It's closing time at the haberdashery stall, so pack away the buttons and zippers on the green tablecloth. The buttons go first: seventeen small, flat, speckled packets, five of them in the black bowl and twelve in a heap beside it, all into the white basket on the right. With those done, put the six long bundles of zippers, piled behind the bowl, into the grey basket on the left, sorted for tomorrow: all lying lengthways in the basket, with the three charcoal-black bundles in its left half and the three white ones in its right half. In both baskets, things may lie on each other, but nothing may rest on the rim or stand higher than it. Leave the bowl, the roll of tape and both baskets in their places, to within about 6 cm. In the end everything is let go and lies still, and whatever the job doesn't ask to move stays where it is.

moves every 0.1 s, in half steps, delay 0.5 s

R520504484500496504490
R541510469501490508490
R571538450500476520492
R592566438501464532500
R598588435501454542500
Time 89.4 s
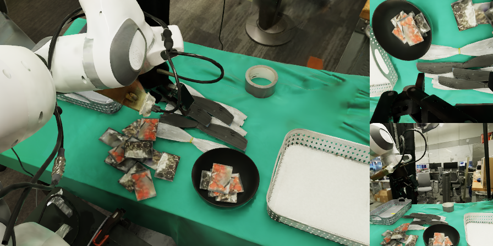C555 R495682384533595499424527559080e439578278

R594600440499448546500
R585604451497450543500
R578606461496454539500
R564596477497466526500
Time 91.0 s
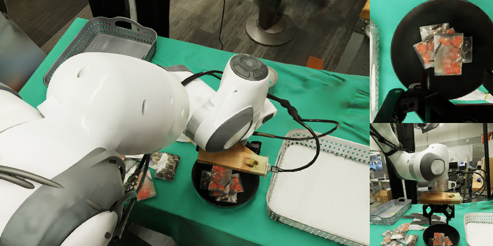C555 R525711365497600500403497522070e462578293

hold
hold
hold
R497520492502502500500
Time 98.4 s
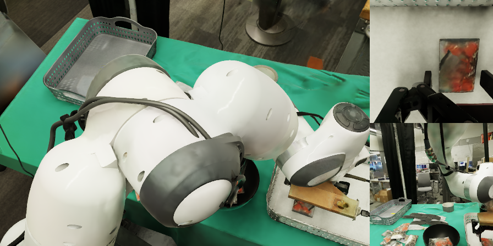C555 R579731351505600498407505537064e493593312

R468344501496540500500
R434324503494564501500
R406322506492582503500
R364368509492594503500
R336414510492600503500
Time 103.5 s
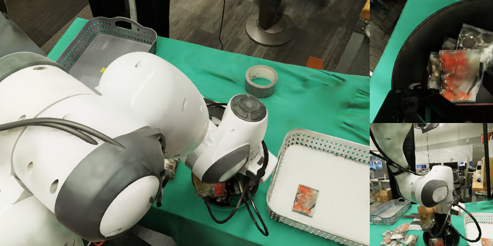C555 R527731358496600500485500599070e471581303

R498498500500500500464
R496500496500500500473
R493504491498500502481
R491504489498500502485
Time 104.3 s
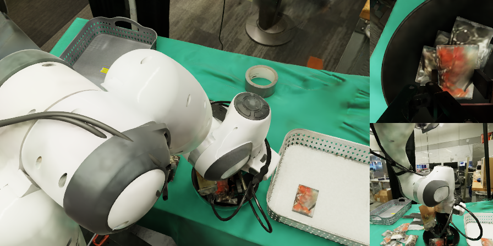C555 R528731360497600501484499599047e472582305

R493480489
R495454490
R503414492498494502490
R516376496500490498490
R551342505500472496490
R579322508499456492490
R622342515497438492490
R653370520497426490490
R680426525495418490490
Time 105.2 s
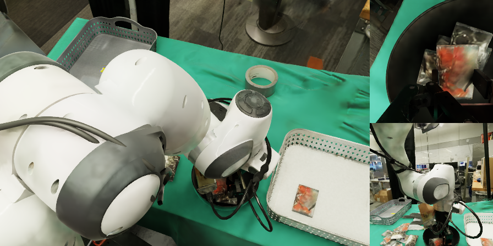C555 R527728360494600500483499599046e471581302

R694474531493414489490
R701528537491414489490
R700564541489416489490
R681592541491428491490
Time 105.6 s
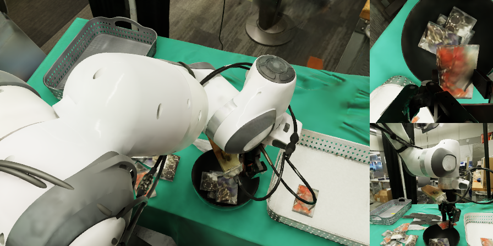C555 R536706363496600500461498592046e466579294

R663604543493438493490
R633606542497456494490
R609602541499470494490
R580586536502482496490
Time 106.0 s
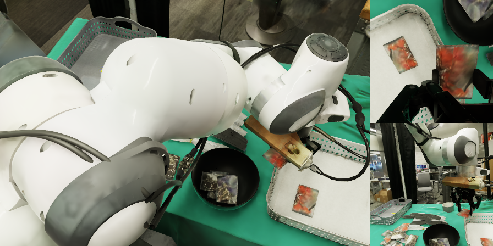C555 R560701366501600500426500568046e475582302

R559572528502490496490
R543552524504496496490
R534536518504498496490
R521514512504500496518
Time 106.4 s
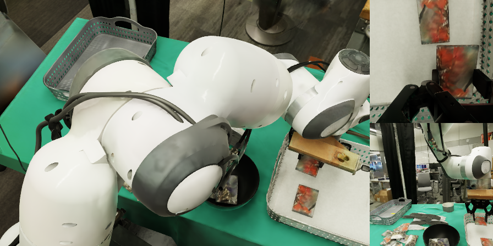C555 R580717369503600497410504543046e491593315

R511498505503500494518
R511488505503500494518
R509484505504500496511
R509484505
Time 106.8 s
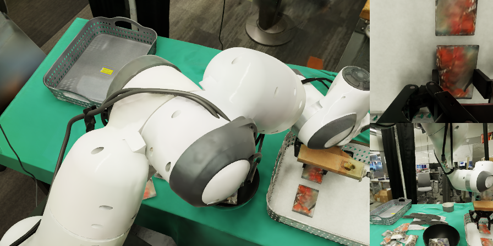C555 R586731371503600496407504537046e499602321

R508484503
R508484503
R508484503
R506486503
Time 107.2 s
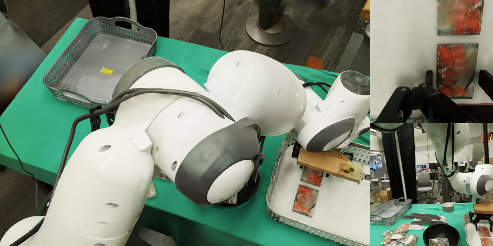C555 R586733371503600496407504537061e500603321

R504486504
R502490502
R500494500
hold
R498502496
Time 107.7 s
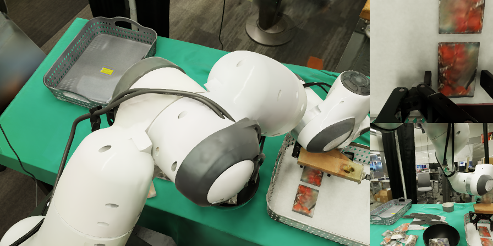C555 R587733371504600497407505537064e500603321

R498502496
R498502496
hold
hold
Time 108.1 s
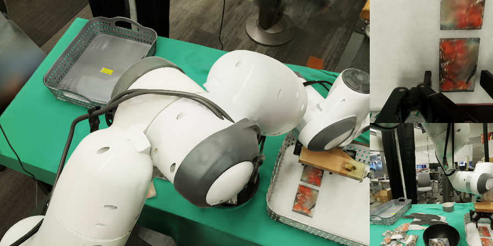C555 R588731372505600498407505538064e500602321

hold
R498466500500500498506
R496432500500500498506
R482388500500496500505
R465356496498492502500
R432342489498486504500
R404340482497482506500
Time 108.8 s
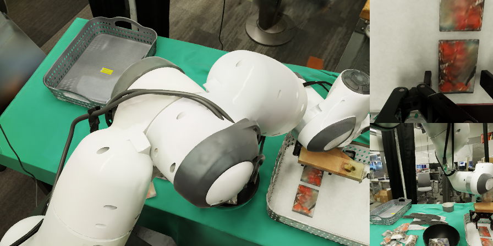C555 R587731372504600498407505538064e499602320

R364372472497478506500
R335404465497476506500
R315454460497474506500
R304492457497474506500
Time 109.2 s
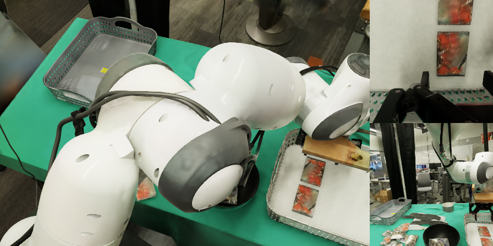C555 R586717373505600500407505536070e494596316

R314530456497478506500
R331552458498480504500
R361566465500486500500
R384574470502490500500
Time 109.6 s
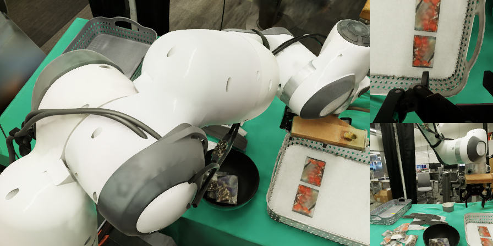C555 R570697372503600501403502525070e480585306

R417574481502494500500
R443572490
R470546499
R489524507
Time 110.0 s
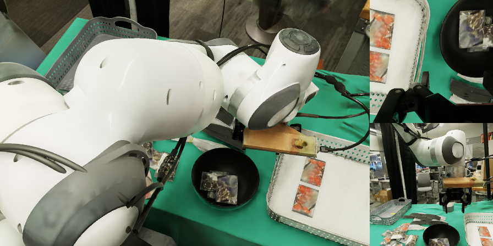C555 R545700367498600499401498515070e468579297

R501508514
R506500517
R506500519
R506500517
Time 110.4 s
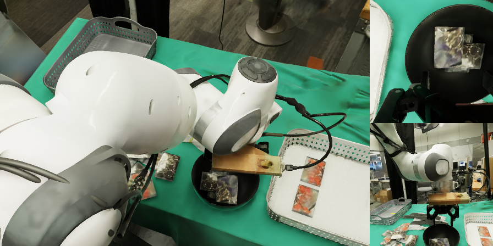C555 R529713362498600498400498508070e463578294

R506500517
R505500513
R507500511
R507502507
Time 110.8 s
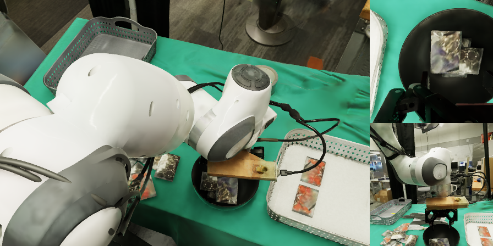C555 R527715361499600498400499508070e463578294

R504502504
hold
hold
hold
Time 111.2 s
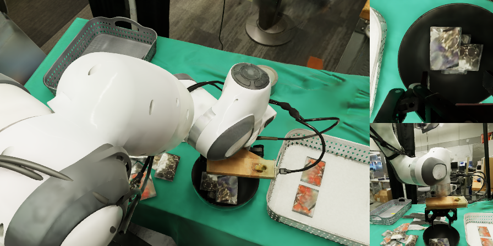C555 R527715363499600500400499509070e464578295

R498498498
R498498498
R498498496
R498498496
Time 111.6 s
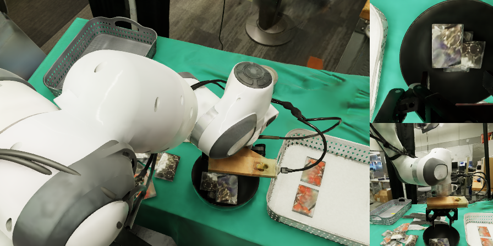C555 R528715363498600500401498510070e465578296

R498498496
R498498496
R498498496
R498498496
R498498496
R498498498
hold
R501514488500502500492
R502532480500502500492
R501554474498502500494
R503572474
R506580483
R507580491
R508568497
R508556499
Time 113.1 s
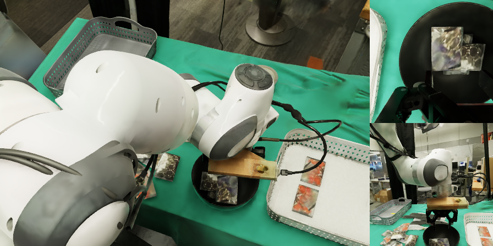C555 R528717362497600499401498511061e465579296

R508542501
R508532501
R508526503
R508522503
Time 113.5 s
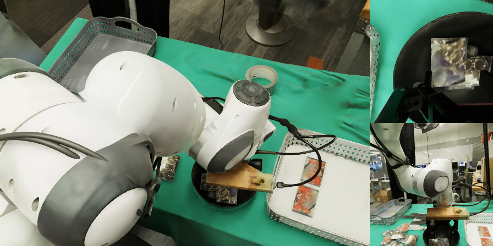C555 R527726359497600498401497512062e469580300

R508518503
R506516503
R506514503
R506512503
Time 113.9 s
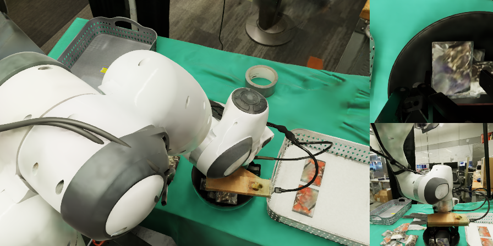C555 R527731359497600497401497512062e472582303

R506512501
R504510500
R500506500
hold
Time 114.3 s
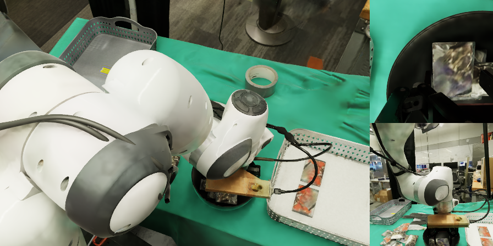C555 R527732359497600497401498512062e473582304

R498498502500500500470
R498498500500500500470
R498498500500502500472
R500502496500502500480
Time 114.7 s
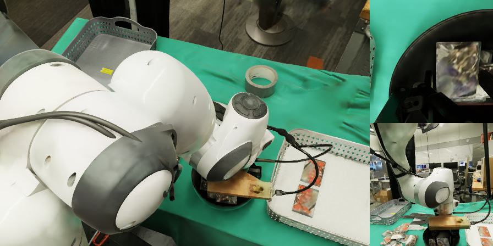C555 R528733359498600498401498511062e474582305

R499504494498502502485
R499504494498502502486
R499504494498500500486
R497504494
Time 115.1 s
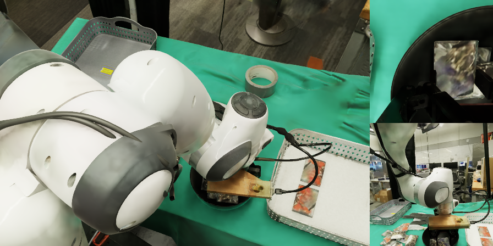C555 R528733360498600499401498511049e474582305

R497504494
R497504494
R497504494
R497504494
R497480494
R500456496
R504414496
R512376497500502500490
R542336498502506496490
R566314493501508494490
R603324483501512492490
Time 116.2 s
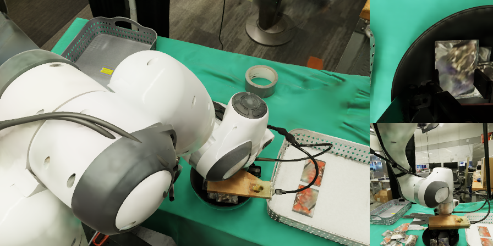C555 R528733360498600499401498511046e473582304

R630342474499516492490
R656386469499518492490
R674422467497518492490
R682466468495518492490
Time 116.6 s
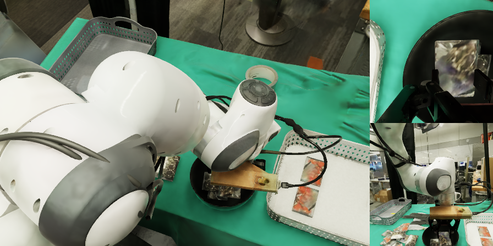C555 R530721359496600499401496513046e469580298

R688500472493516495490
R687538478493516495490
R685562482493514495490
R666584492495512494490
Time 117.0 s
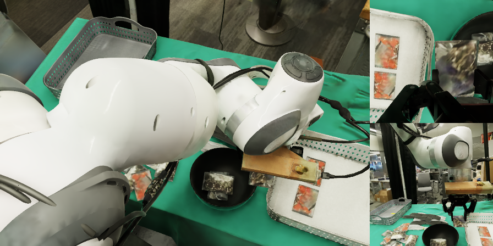C555 R548700355500600501402500522046e465578292

R649596500497510494490
R620598511500506496490
R598594518
R573578520
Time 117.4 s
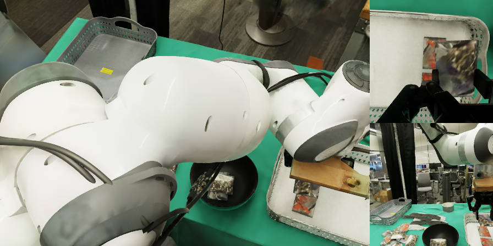C555 R573701348503600500405503532046e477582298

R553566523
R537544522
R529528523
R514506521506500495518
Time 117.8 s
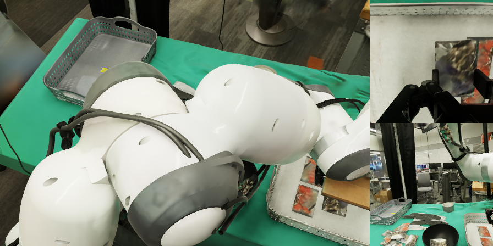C555 R591717345504600497407505537046e494592306

R504492516506500495518
R502482516506498497518
R500482516504498498511
R502480516
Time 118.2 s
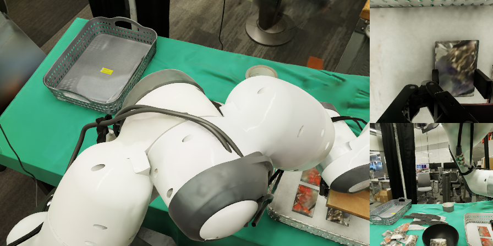C555 R597730344504600496407505537046e502599311

R502480516
R501480514
R501480514
R501480514
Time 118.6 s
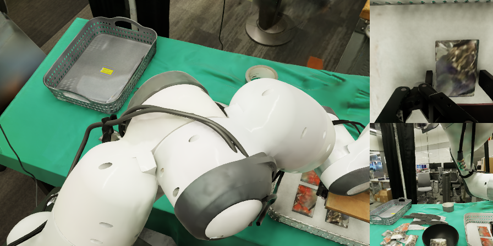C555 R597732344504600496407505537062e504601312

R501482510
R501486506
R498492502
R496498500
R496502498
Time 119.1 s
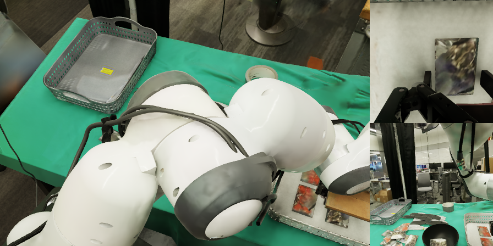C555 R597732345504600496407505537064e503600311

R494504499
R494504499
R496502498
hold
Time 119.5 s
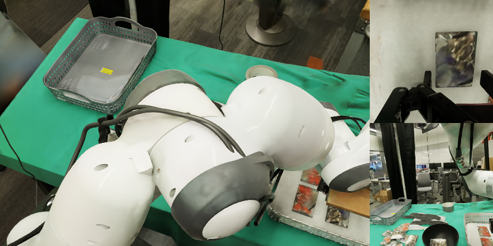C555 R598730346506600498407506537064e503600311

hold
hold
R496470500500500500506
R492438501500500500506
R466404506500516502505
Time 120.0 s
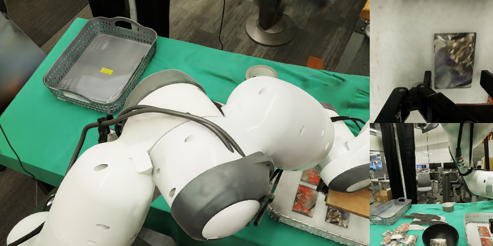C555 R597730346505600498407506537064e502599311

R441378508498532502500
R401380513498558504500
R371390514496576504500
R352416510495588507500
R346438506495594507500
R349460502495596507500
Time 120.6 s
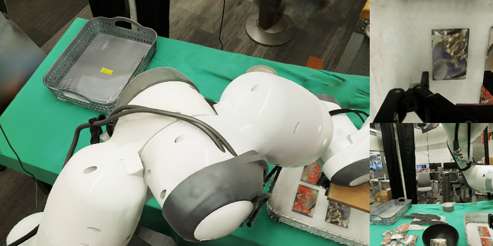C555 R596723348505600499408505539070e499596309

R355474499494598505500
R353488502496598504500
R350496504496600504500
R350510510498592502500
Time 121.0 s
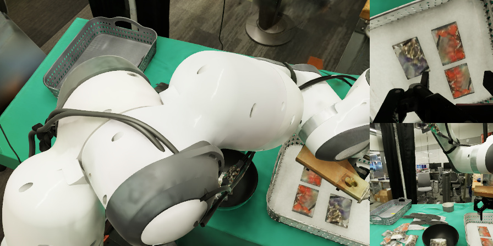C555 R578707354500600499428500569070e485587305

R355520518502586500500
R373536518504568498500
R389546516504552498500
R423556510502534496500
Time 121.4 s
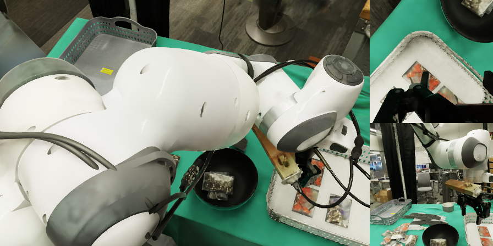C555 R556704357494600499468499595070e473581298

R449562510502522496500
R477542507502514496500
R497524508502510498500
R509510509502508498500
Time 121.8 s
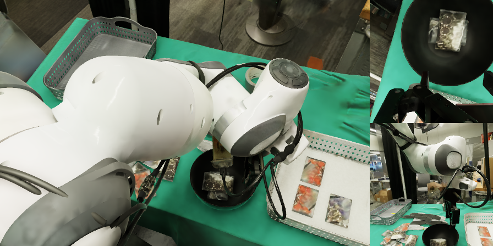C555 R534708360492600501506499600070e465578293

R513502513502506498500
R513502513500506498500
R513502511
R511502511
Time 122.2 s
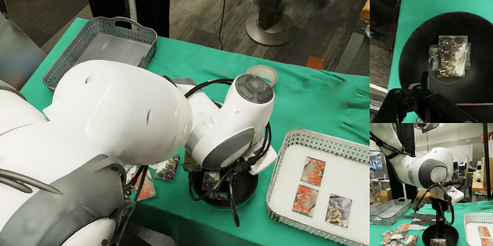C555 R524716360492600503515499599070e463578292

R511502509
R509500509
R507500507
R502500504
